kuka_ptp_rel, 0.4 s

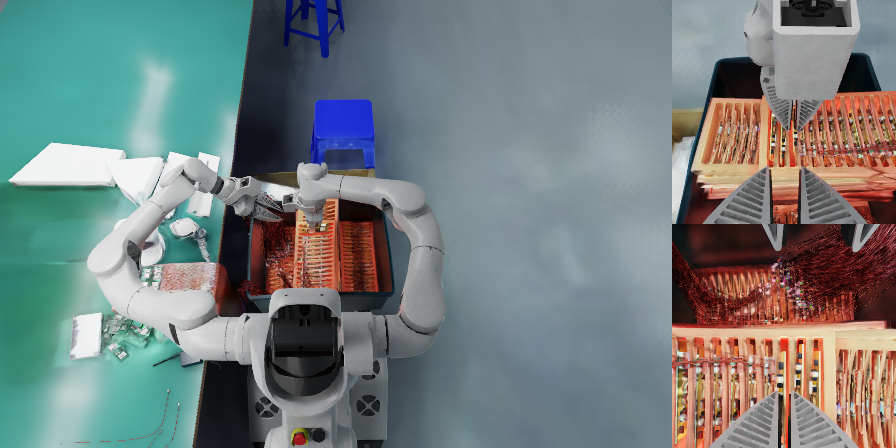R joints 35 -15 -98 -88 29 -71 55, 488 14 -59, 1 3 -100, 100 0 1, 7. L joints -12 67 71 -97 -36 16 -66, 500 130 18, 0 -67 -74, -100 1 0, 23. Camera -178 -40 1203, 48 -2 -88, -2 -100 2

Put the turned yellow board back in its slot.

R: PTP_REL {A1 -0.53, A2 0.40, A3 -0.05, A4 0.56, A5 -0.05, A6 0.19, A7 -0.47}
R: GRIP(0.0)
L: GRIP(23.7)
